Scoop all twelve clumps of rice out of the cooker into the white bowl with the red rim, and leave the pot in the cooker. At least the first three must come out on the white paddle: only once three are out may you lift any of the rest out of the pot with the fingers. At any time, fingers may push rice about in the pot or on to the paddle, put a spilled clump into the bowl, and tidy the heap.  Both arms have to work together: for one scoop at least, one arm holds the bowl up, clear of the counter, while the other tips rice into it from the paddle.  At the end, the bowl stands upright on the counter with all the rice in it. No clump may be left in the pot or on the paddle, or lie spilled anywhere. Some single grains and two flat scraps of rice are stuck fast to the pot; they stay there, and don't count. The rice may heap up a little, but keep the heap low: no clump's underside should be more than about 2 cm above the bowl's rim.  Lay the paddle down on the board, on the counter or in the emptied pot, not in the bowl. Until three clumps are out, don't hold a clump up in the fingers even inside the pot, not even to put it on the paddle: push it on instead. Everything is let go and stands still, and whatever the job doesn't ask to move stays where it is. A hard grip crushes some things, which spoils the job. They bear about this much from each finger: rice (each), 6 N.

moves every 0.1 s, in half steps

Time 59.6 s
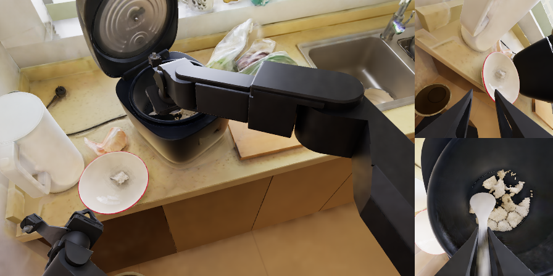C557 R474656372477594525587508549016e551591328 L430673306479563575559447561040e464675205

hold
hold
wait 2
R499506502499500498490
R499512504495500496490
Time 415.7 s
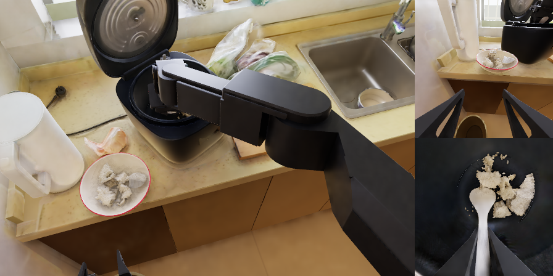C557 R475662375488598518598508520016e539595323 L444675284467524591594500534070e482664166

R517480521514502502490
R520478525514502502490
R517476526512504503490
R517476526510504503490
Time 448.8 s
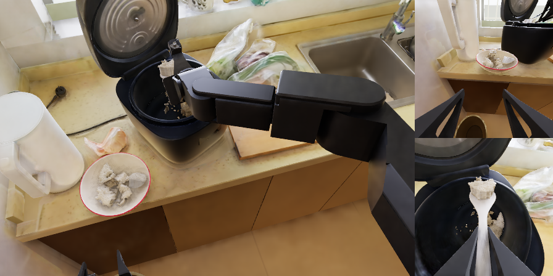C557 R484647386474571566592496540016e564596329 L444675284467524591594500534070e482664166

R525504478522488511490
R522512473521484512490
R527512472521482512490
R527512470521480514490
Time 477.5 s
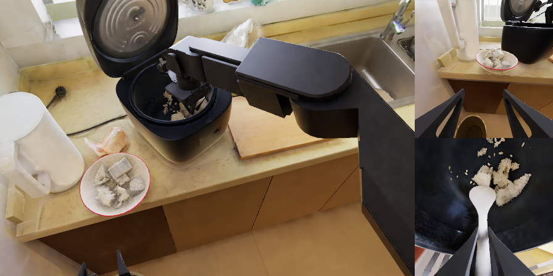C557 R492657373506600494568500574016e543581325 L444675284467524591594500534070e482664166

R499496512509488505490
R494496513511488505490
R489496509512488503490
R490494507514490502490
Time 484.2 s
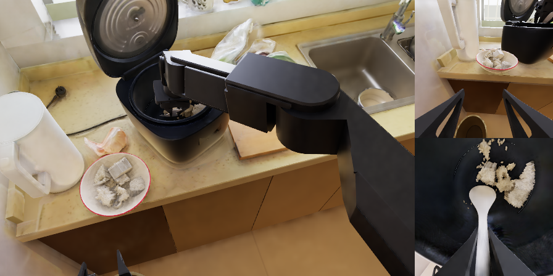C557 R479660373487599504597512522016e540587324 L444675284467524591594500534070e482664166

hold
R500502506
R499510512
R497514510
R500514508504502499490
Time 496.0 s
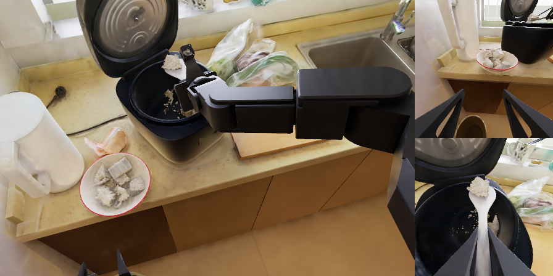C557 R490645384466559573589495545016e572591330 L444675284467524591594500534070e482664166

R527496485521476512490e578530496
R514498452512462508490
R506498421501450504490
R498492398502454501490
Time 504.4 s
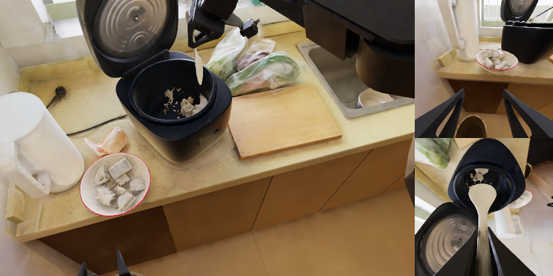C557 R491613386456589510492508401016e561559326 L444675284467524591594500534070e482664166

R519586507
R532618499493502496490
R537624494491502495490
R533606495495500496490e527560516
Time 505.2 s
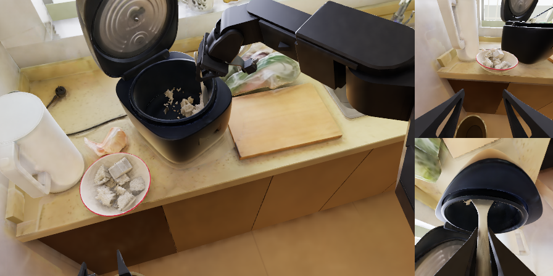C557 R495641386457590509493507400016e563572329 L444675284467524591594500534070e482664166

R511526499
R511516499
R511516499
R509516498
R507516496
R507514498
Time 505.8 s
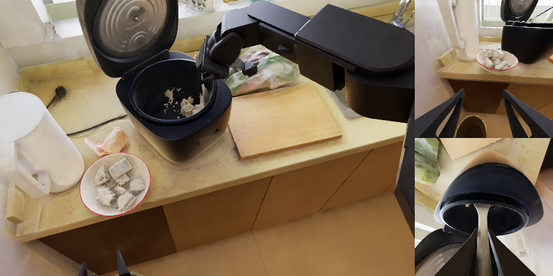C557 R496642386457590509493507400016e563573329 L444675284467524591594500534070e482664166

R507510498
R506504502
R506500502
hold
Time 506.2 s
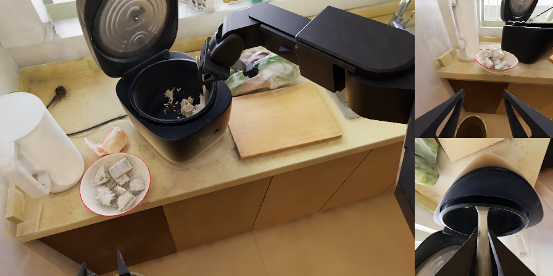C557 R497643386457590509493506400016e563574329 L444675284467524591594500534070e482664166

hold
hold
hold
R500506500
R500512500
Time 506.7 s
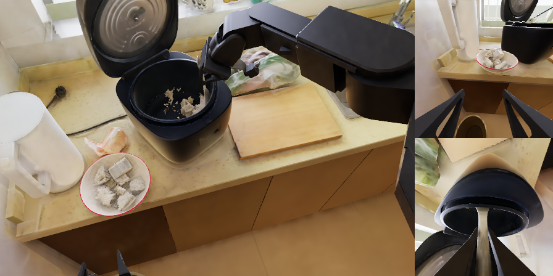C557 R497644386457590509493506400016e563574329 L444675284467524591594500534070e482664166

R500518500
R499514498
R498510499
R496510501
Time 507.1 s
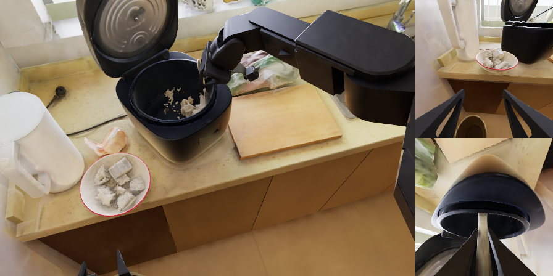C557 R497646386457590508493506400016e563576330 L444675284467524591594500534070e482664166

R496514499
R492516498503500497490
R489514495504500495490
R486512490504498493490
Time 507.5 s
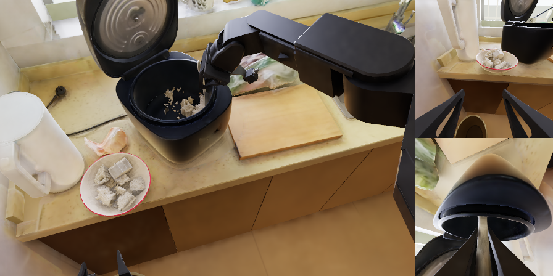C557 R497648387457590511491507401016e563576330 L444675284467524591594500534070e482664166

R485516487505498491490
R487512488504496493490
R486512490502496492490
R485512496500498492490
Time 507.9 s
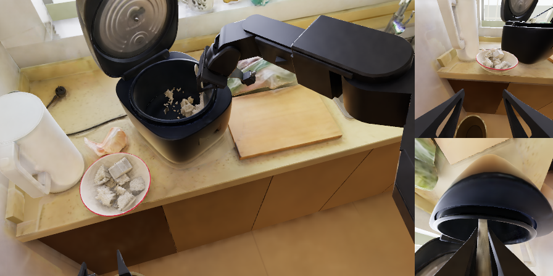C557 R496649386459591512491509401016e563576330 L444675284467524591594500534070e482664166

R479514494500498492490
R480514496500498494490
R481514494
R478512498e478516498
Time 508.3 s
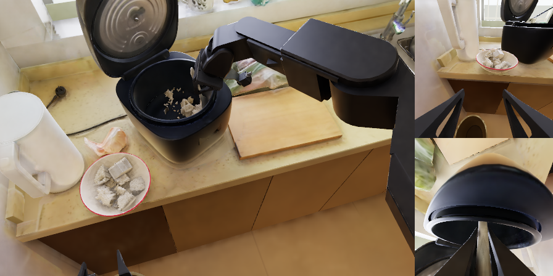C557 R494652386463592512492510401016e558578329 L444675284467524591594500534070e482664166

R481508494
R478508491
R476506489502500499490
R473506486
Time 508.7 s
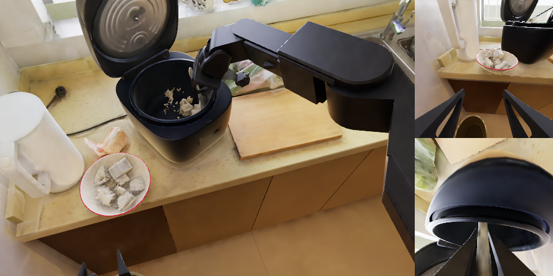C557 R493653387464592514490511401016e557579329 L444675284467524591594500534070e482664166

R469506477502494499490
R469506478502494499490
R471504479502494501490
R470502481501496498490
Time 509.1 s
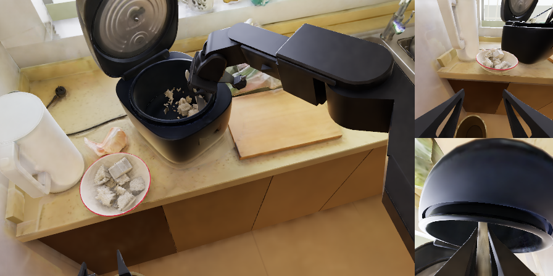C557 R491653386465592516490513401016e557579329 L444675284467524591594500534070e482664166

R469502478
R464500479501496498490
R465500477499498498490
R465500475499498496490
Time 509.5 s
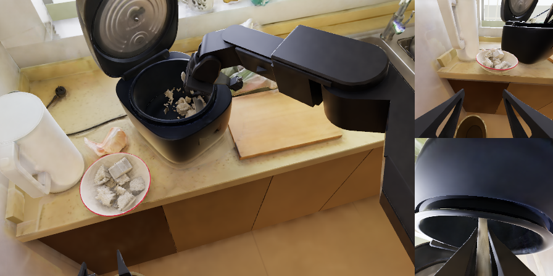C557 R489654385467593517489514402016e555580329 L444675284467524591594500534070e482664166

R465500475
R463498477498498499490
R463496483496500501490
R461496484496502501490
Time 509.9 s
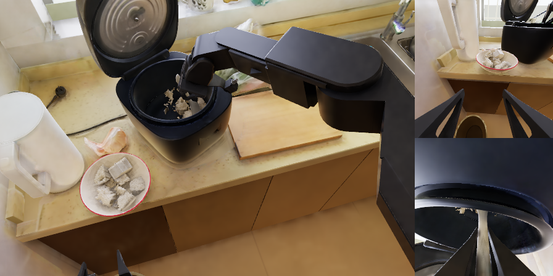C557 R486654383469594516488512401016e553580328 L444675284467524591594500534070e482664166

R464498489495504503490
R469498491495504503490
R473496494494508505490
R470494495496512507490
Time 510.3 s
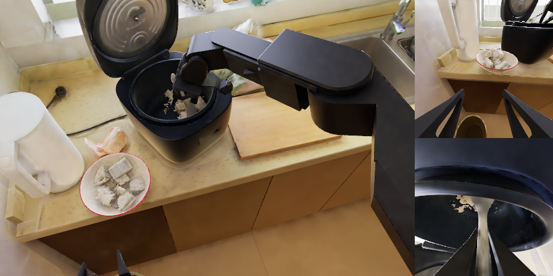C557 R483654383468594515481509402016e550581327 L444675284467524591594500534070e482664166

R469492493496514507490
R468496487496508505490
R467498486496506505490
R464498488494510505490
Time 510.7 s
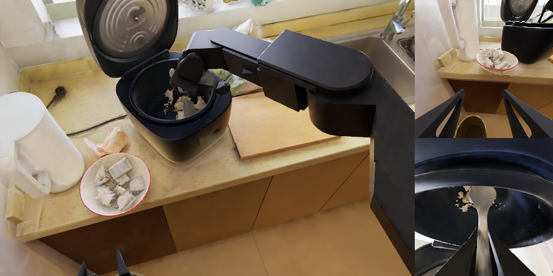C557 R481653385467593517471507405016e550581327 L444675284467524591594500534070e482664166

R467500486495508503490
R465498490495508503490
R472496496495514503490
R473496499497512503490
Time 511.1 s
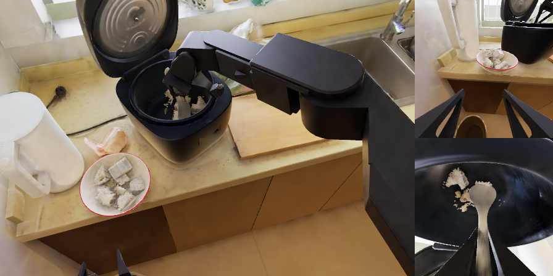C557 R479652385467593517462504408016e548582327 L444675284467524591594500534070e482664166

R474496495498510506490
R478496498499514510490
R478496491499514512490
R480498490499512512490
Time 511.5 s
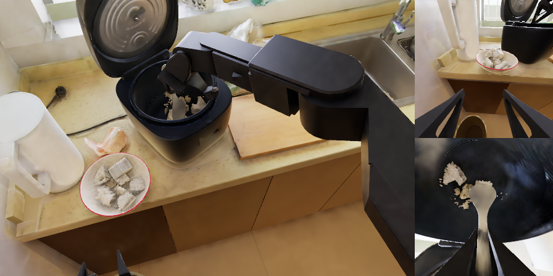C557 R476651386464591522451502413016e548582327 L444675284467524591594500534070e482664166

R492500493498506508490
R496502493
R496502493
R494502492
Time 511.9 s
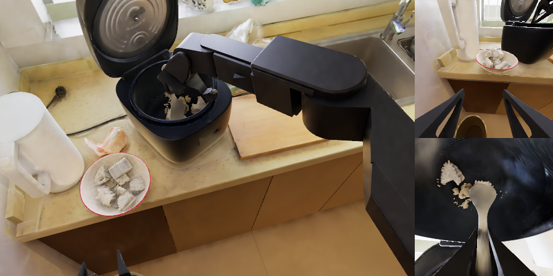C557 R476651386463590522450501414016e549583327 L444675284467524591594500534070e482664166

R495502494
R497500495
R497500497
hold
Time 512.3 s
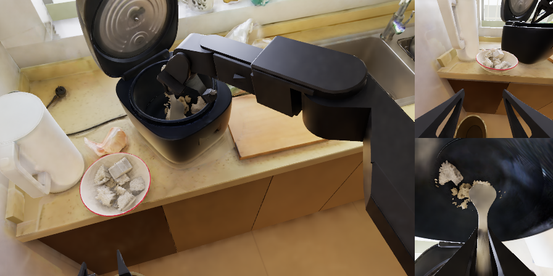C557 R475652386463590522450500414016e550582327 L444675284467524591594500534070e482664166

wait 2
R510458493500522500490
R523416484500544500490
R512368474502556501490
R492338479506568502490
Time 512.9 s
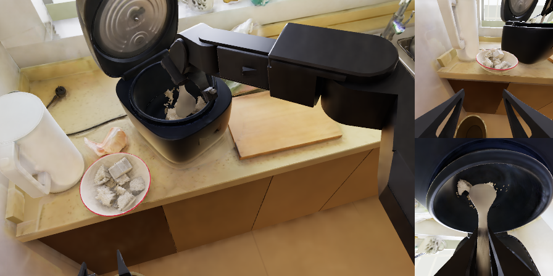C557 R484638386477591533417499444016e556574328 L444675284467524591594500534070e482664166

R475338457505568506490
R470348439502568509490
R488402447500564527490
R510450465504562545490
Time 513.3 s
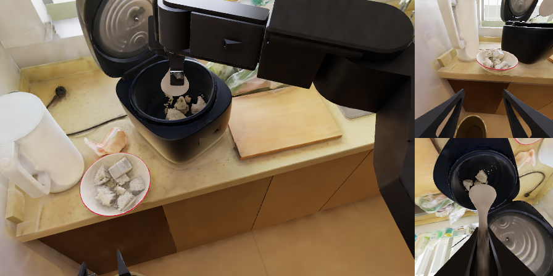C557 R483613379486588546401486496016e553564325 L444675284467524591594500534070e482664166

R535506464493562552490
R544536463484562554490
R523532450480560555490
R533490466488576555490e581588507
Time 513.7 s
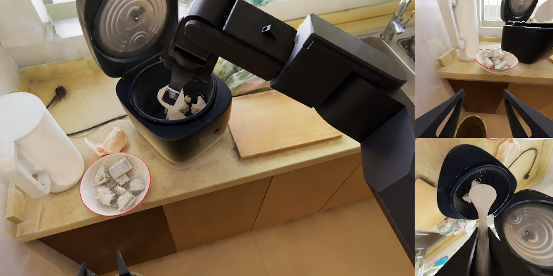C557 R486619371475585547413459529016e566583330 L444675284467524591594500534070e482664166

R545490465474594561490e597578503
R570522466459610555490e604584499
R572536459448610541490e585574495
R542534450456582529490e550554494
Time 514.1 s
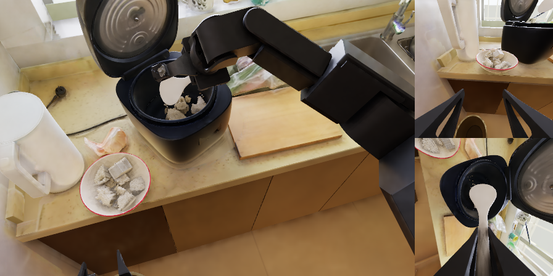C557 R495621366475587542473452584017e579594330 L444675284467524591594500534070e482664166

R488514440461564526490
R469500443463562519490
R466486453464566508490e469400508
R461464462465570505490
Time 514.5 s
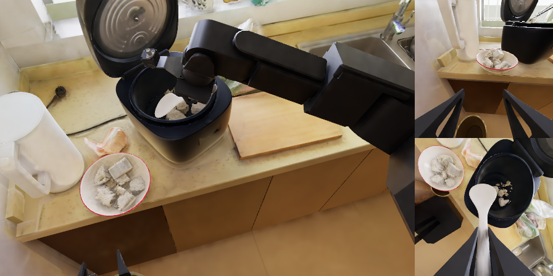C557 R491624355481596521529485594017e577588330 L444675284467524591594500534070e482664166

R449452468470570497490
R430462461464570496490
R452474486485540494490
R481480507503508497490e471460492
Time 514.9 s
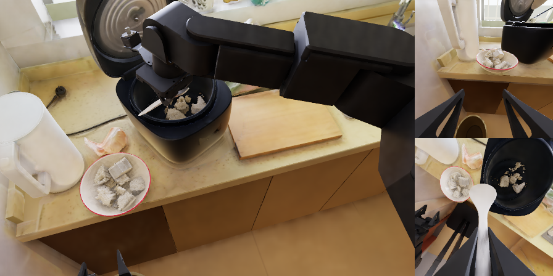C557 R481618348487599506561503579017e564572329 L444675284467524591594500534070e482664166

R504494514e497480497
R506492514505504497490
R504484516506504500490
R504484514
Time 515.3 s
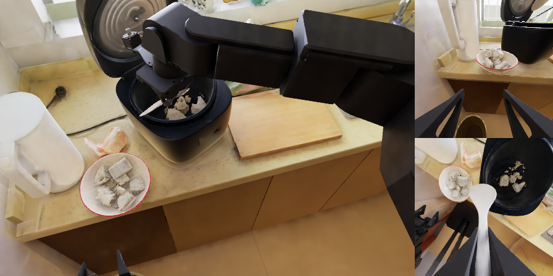C557 R481619348488599507561502579017e563571329 L444675284467524591594500534070e482664166

R503490511
R502496507
R501498504
hold
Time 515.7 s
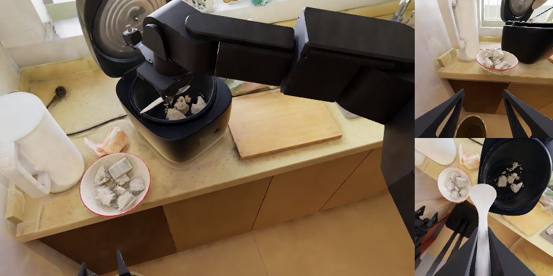C557 R482618349488599508562501578017e564570329 L444675284467524591594500534070e482664166

hold
hold
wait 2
R521514527497502497490
R541528553495504494490
